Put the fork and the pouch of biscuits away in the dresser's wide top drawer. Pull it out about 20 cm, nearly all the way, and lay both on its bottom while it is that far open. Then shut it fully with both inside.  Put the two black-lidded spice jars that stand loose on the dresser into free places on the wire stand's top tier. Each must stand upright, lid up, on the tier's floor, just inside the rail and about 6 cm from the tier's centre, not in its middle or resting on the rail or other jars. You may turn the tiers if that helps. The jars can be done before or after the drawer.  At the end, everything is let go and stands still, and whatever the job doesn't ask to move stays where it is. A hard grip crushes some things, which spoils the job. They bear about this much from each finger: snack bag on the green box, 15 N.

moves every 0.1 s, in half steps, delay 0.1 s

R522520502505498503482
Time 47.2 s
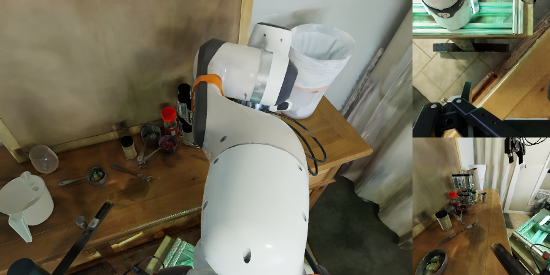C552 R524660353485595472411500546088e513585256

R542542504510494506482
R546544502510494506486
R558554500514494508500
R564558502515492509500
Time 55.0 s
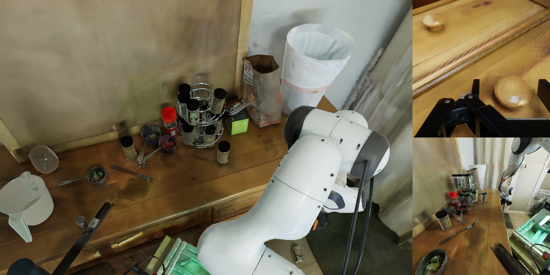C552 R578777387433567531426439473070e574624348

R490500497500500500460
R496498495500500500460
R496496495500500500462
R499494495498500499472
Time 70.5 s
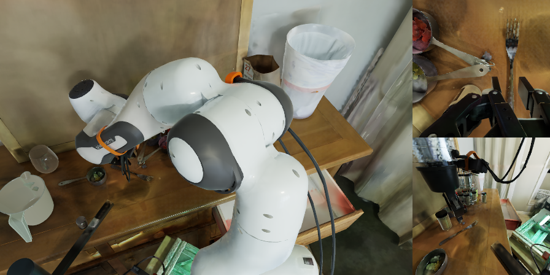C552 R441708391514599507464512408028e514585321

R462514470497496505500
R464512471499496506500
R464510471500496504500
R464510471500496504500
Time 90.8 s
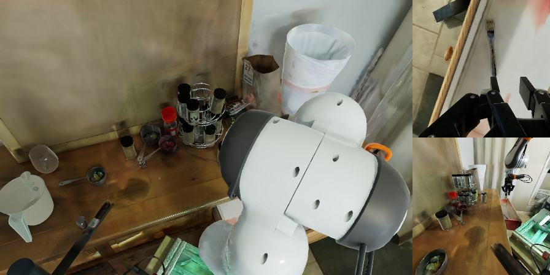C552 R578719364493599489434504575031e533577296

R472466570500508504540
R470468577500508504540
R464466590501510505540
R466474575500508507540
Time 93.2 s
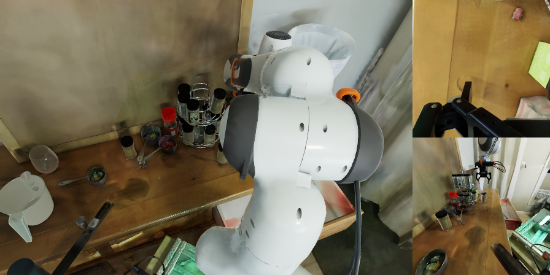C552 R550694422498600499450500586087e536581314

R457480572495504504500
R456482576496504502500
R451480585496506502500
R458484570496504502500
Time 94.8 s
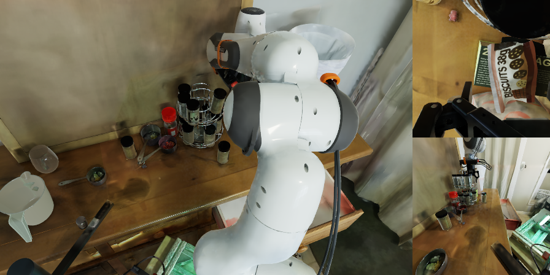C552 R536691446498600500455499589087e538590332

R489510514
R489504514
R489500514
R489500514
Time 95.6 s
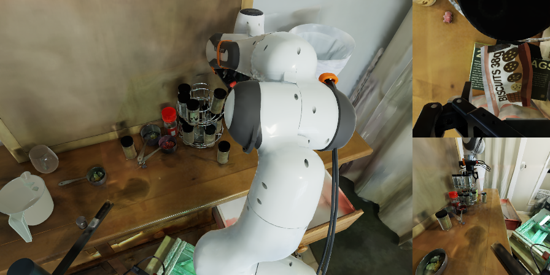C552 R535693448497600500455499589087e539591334

R499498495
R499496495
R499496495
R500498496
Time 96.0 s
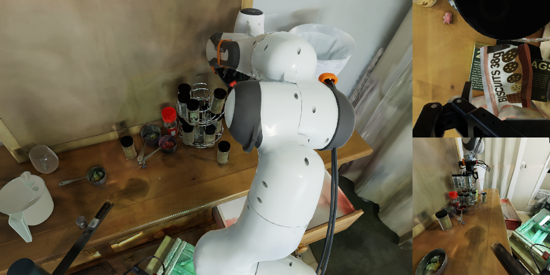C552 R535693448497600499455500589087e539592335

R500498496
hold
hold
hold
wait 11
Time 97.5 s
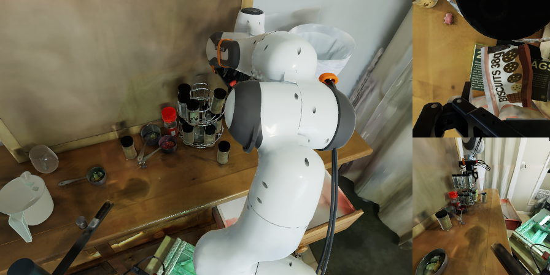C552 R535693448497600498455500589087e539591335

hold
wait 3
R496506502
R492510502
R487514502
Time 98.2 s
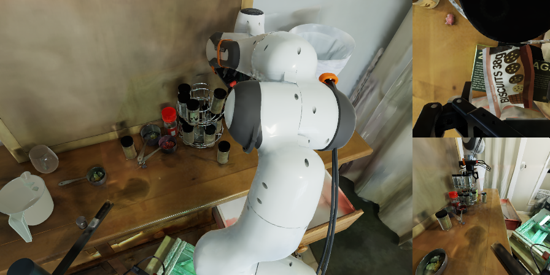C552 R535693447497600498455500589087e539591334

R486514503
R484516507
R485518510
R484522511
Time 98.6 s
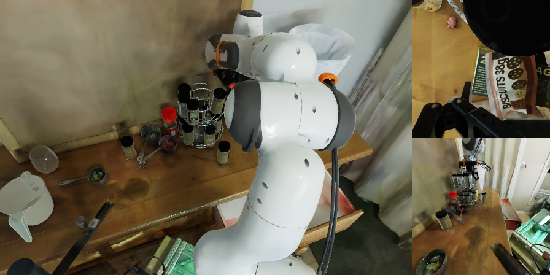C552 R534694446497600497454501589087e539591334

R485522514
R486524515
R490526517
R491528518
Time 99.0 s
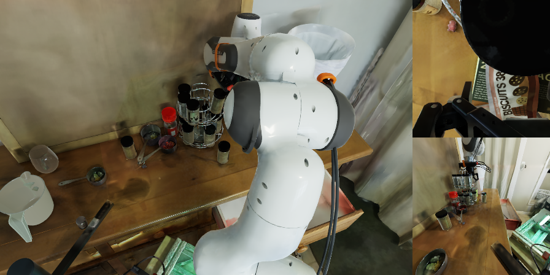C552 R532696445497600497454501589087e538591334

R493528519
R493530519
R495532520
R495534520
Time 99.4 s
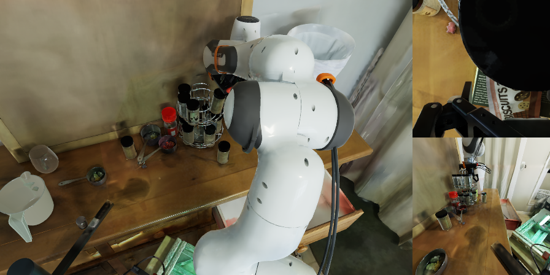C552 R532698445496600497454501589087e538591335

R497532521
R497532521
R498532522
R498532522
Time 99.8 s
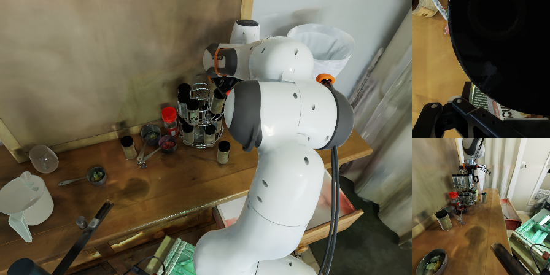C552 R531701445496600497455501589087e539592336

R498530522
R501526522
R501520522
R501516522503500495500
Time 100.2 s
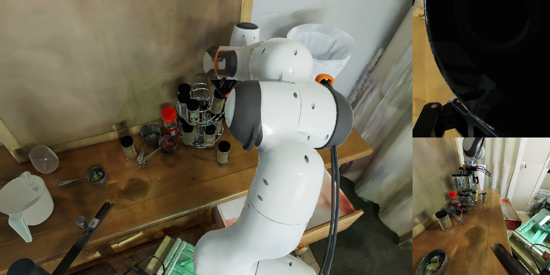C552 R531703445495600497455501589087e539593336

R501514522503500495500
R501514522503500495500
R502512520
R501510517
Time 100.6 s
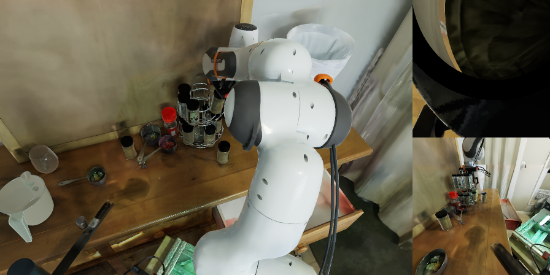C552 R531704446496600497455501589087e539593337

R503504514
R503500511
R501496505
hold
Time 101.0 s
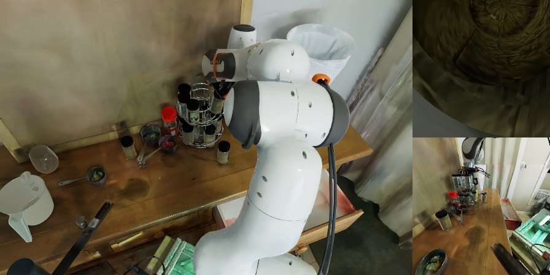C552 R531706448497600498455500589087e539594338

hold
R500498496
R499500495
R500500496
R500500496
R500500496
R500500496
R500500496
R500500496
R500500496
R500500496
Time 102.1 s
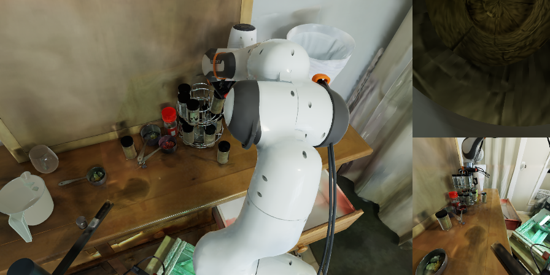C552 R531705448497600498455500589087e539594339

hold
hold
hold
R499498497500500500479
R499498497500500500479
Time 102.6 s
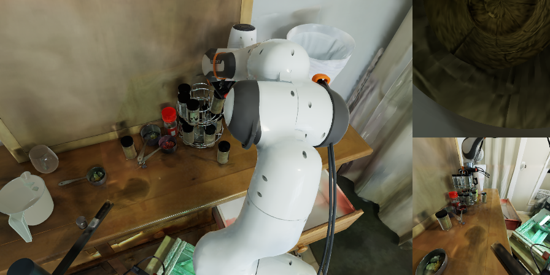C552 R531705448497600498455501589086e539594339

R499498497502500501482
R500498500502500501493
R499498497
R499498497
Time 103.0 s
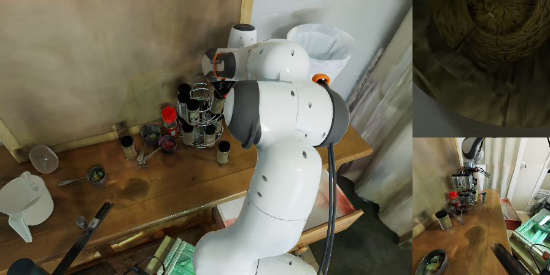C552 R531705448497600498455501589066e539594339

R499498497
R499498497
R499498497
R499500497
R500500500
R500480500
R499462502
R502440492
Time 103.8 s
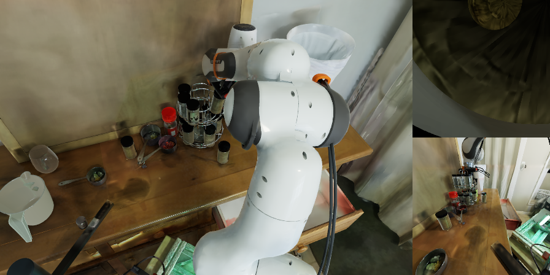C552 R532704447498600499455500589066e538593337

R508426479
R511438467
R511454462
R509472461495496501500
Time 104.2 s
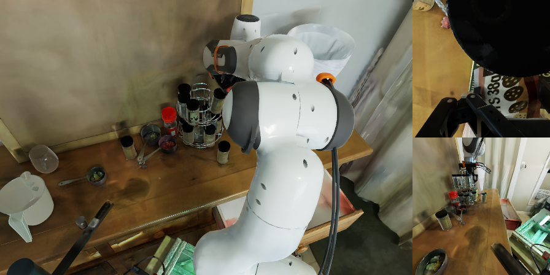C552 R534695446498600501456498590066e538590333

R506486466495496501500
R503490472495496501500
R503490476496496502500
R503488476496496502500
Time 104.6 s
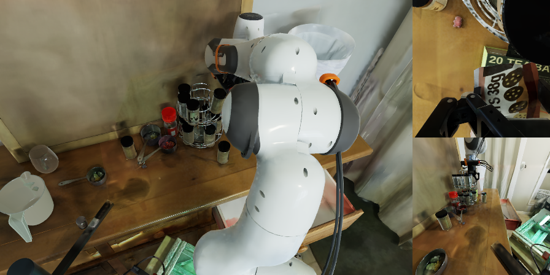C552 R535693442499600500456500590066e537588329

R505488477
R501488482
R498492487
R495494492
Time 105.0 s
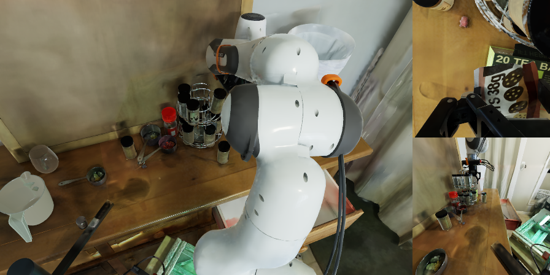C552 R536692440499600500456500590066e537587327

R496496495
R495496497
R495496497
R497496498
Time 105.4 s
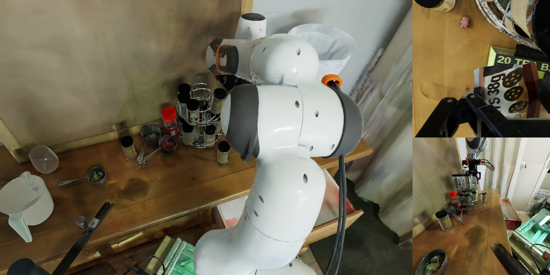C552 R536692439498600500455500589066e537587327

R498496499
R499496502
R501496503
R500496504
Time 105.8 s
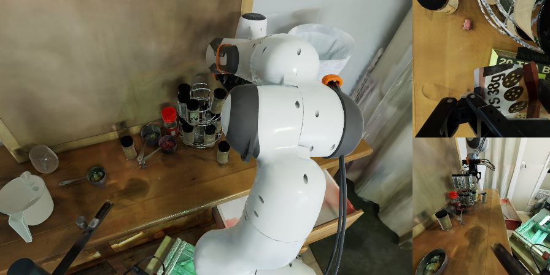C552 R536692439498600498454500589066e537586327

R500498504
R500500504
hold
hold
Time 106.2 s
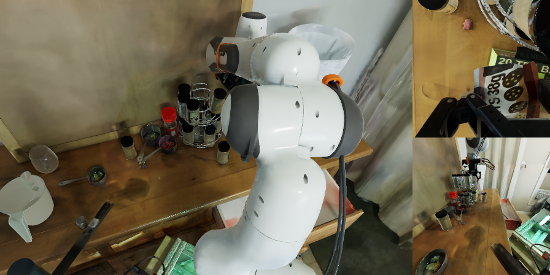C552 R536691439498600498454500589066e537586327

hold
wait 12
R509500477500498500500
R520500456500494500500
R535502430500492500500
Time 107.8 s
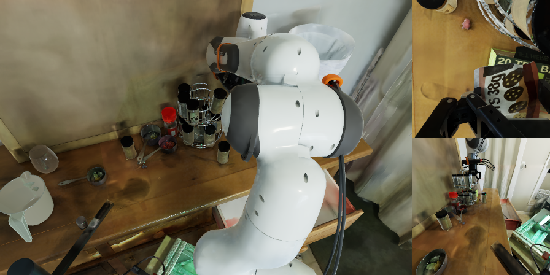C552 R536692439497600498454500589066e537586327

R549500408500490500500
R551498400501488498500
R557496399504488498500
R558498400504486498500
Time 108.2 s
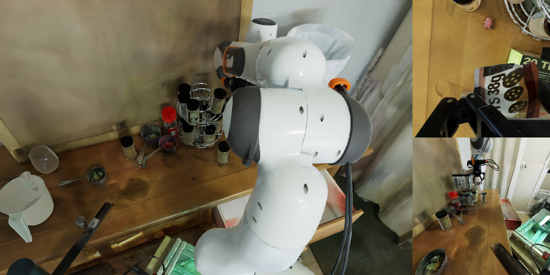C552 R543693428496600495449503586066e537584321

R560502401507486497500
R563504403507486497500
R567506405507486497500
R566508407507486497500
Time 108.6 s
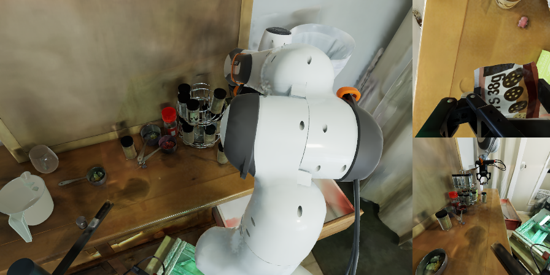C552 R551694418496600493443503582066e535581314

R568508410507484497500
R567508412507484497500
R568508415507484497500
R567508416508484498500
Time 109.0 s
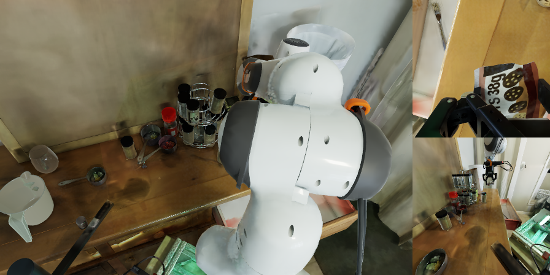C552 R561695406496600492437504578066e534579307

R568508418508484498500
R567506419509484496500
R567506419508484495500
R569504420508482495500
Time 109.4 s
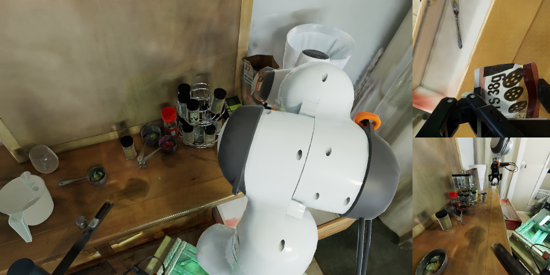C552 R573697394496600492431503572066e534578301

R569504420506482494500
R574504421506482494500
R577502423504480493500
R579502424504480493500
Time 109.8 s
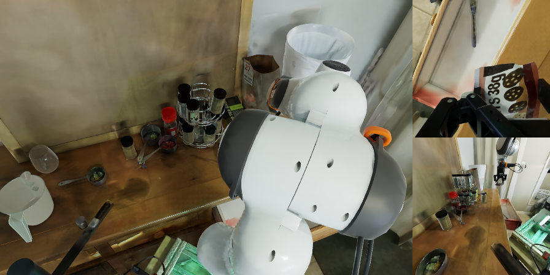C552 R584698384495599491425502566066e533577298

R579500426505480491500
R581498428505480491500
R577496430505480491500
R576510436504480493500
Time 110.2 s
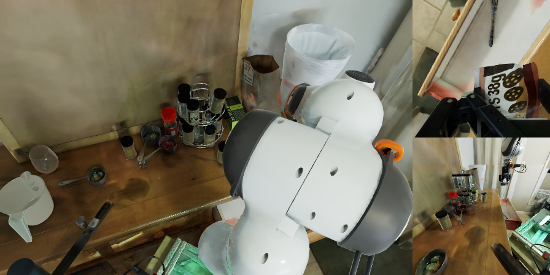C552 R596698375495599491420502560066e534577296

R576524441502480492500
R557526455502484492500
R546550467502484492500
R537572478502482492500
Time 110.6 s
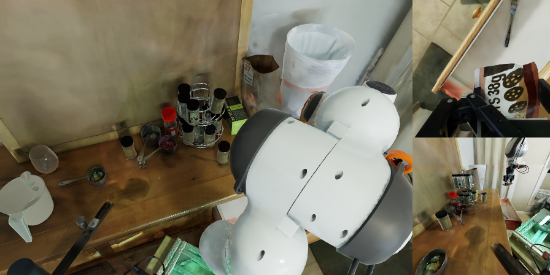C552 R604700368496600491416502555066e536577295

R535590481501480494500
R531602484500480496500
R529606487500480496500
R527606490500480493500
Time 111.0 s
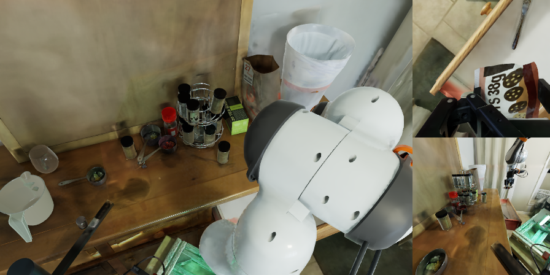C552 R608711366497600491412502548066e541578301

R522606495500480493500
R518604497501480494500
R514604499501480494500
R513602498501482494500
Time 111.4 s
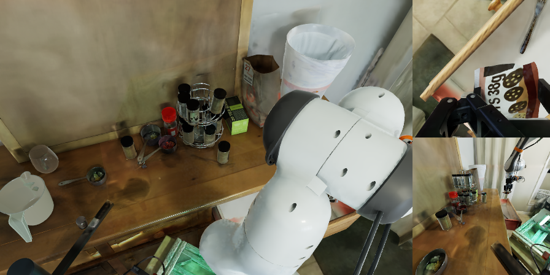C552 R610726366498599490409503541066e550582310

R512602500500482496500
R512600503502482497500
R512600507502482497500
R514600511503482495500
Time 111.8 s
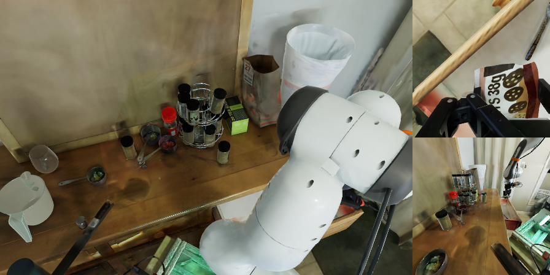C552 R610743366499599489406503534066e559589320

R514602511501482494500
R513602513501484494500
R511604513503486495500
R509602517503488495500
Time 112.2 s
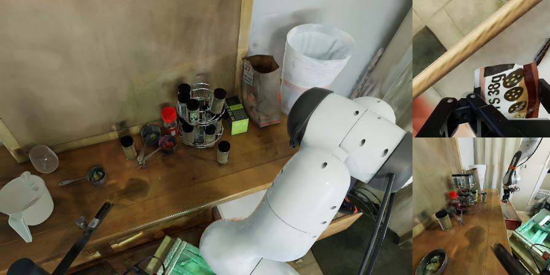C552 R610756366499599488404503529066e565596327

R509602517503492495500
R509596517503494495500
R509586517503494495500
R507572516503496495500
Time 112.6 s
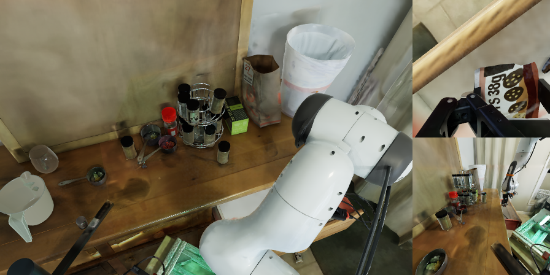C552 R610771367499599488403502526066e571606335

R509546512502496492500
R509534512502498492500
R507526511504498493500
R504524512504498493500
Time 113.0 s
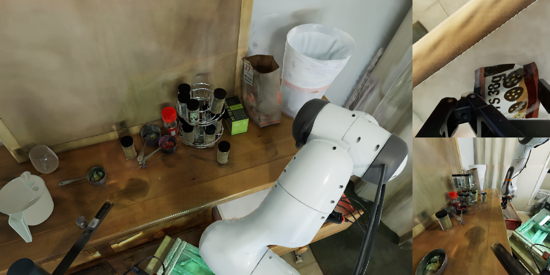C552 R610780368499599488403502525066e574614340

R504522509504500493500
R502520508504500493500
R502520508503500495500
R502518508503500495500
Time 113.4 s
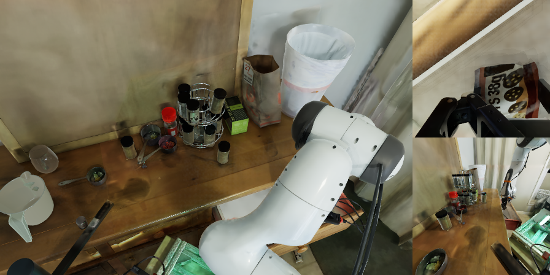C552 R610783369499599488403502525066e575617342

R504518509504500493500
R502512508504500493500
R503506507504500493500
R503502507503500495500
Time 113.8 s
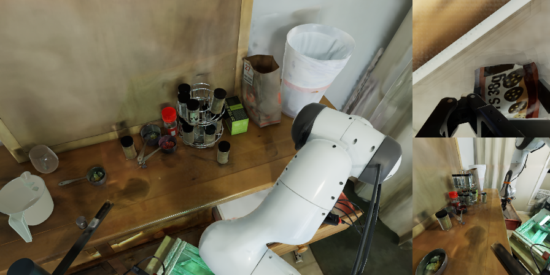C552 R610786369500599488403503525066e576619343

R504498505503500495500
R502496504503500495500
R501496503503500495500
R501496503503498495500
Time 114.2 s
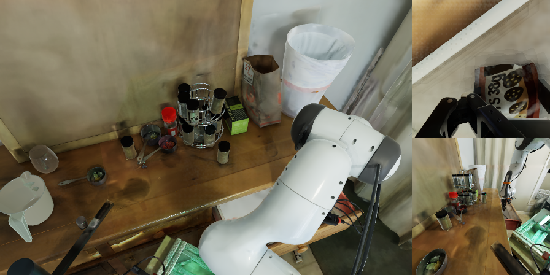C552 R610786370500599488403503525066e576620343

hold
R495498497
R494498494
R496498495
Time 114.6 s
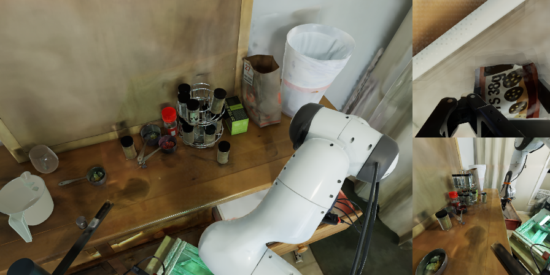C552 R611786370502599489403505524066e575620344

R499496497
R501496498
R500496500
R500496500
R500496500
R500496500
R500496500
R500496500
R500496500
R500496500
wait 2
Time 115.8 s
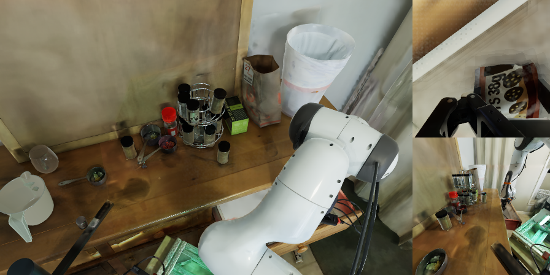C552 R610786370502599490403505524066e575620344

hold
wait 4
R500500500500500500516
R500500500500500500516
R500500500500500500513
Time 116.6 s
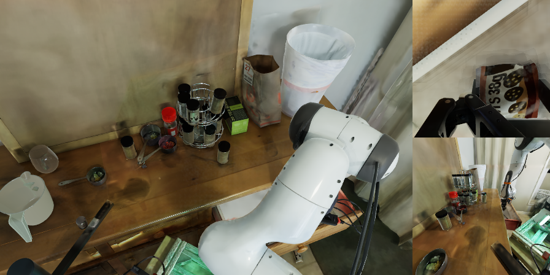C552 R610786370502599490403505524074e575620344

hold
hold
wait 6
R500466500
R500434500
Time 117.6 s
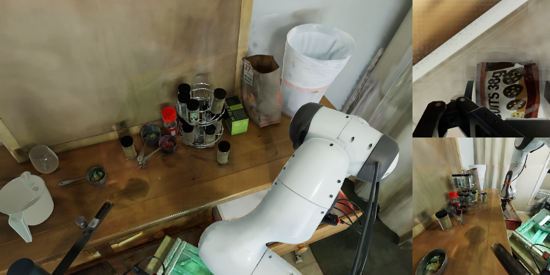C552 R610785370502599490403505524083e575618343

R498390499
R497358493
R493340481498500503460
R487334471498500503460
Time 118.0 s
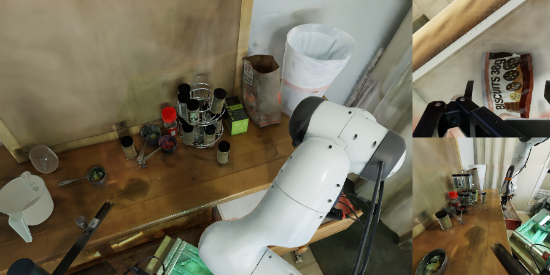C552 R612773371503599490403506525081e571609338

R480340448498498503460
R476348432498498503460
R468364410498498503460
R467376396501498503460
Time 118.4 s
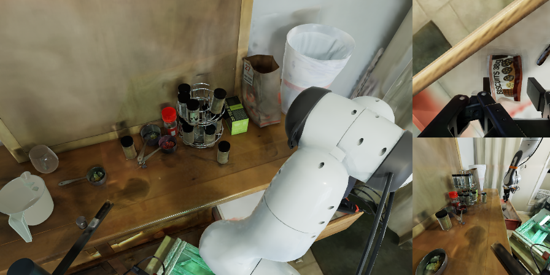C552 R611748363503599489404505526038e561591322

R468400394502498504463
R470420398505498508473
R472434404505498510483
R480454436506500509493
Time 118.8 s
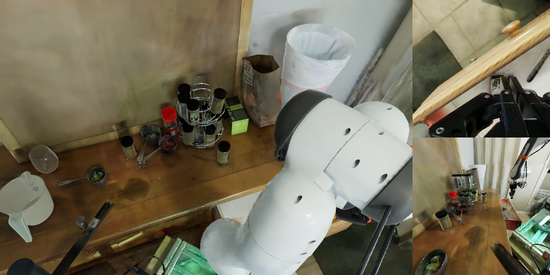C552 R607737350501599490403504525004e552582308

R481468439511502513500
R481480435515504521500
R483486424519504526500
R489508426522504530500
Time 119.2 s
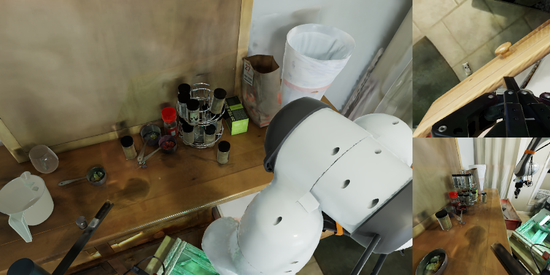C552 R604734338493600494404495527000e547579300

R492530432524504531500
R495544446523504528500
R503566464520504529500
R509586477520504529500
